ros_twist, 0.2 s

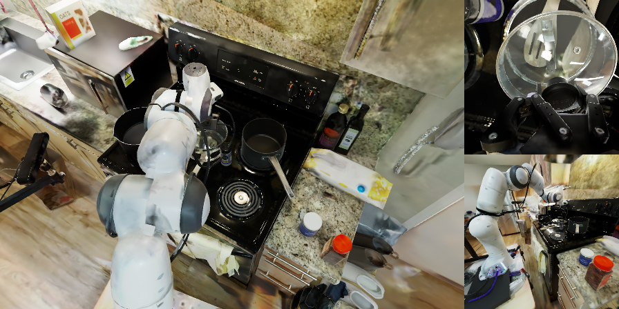R 723 174 140, 16 8 -98, -23 97 4, 55. Camera 73 -178 990, 53 19 -82, 32 -95 -1

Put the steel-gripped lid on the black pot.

twist: {linear: {x: 0.001, y: -0.002, z: 0.021}, angular: {x: 0.00, y: 0.00, z: 0.00}}
gripper: {position: 0.015}
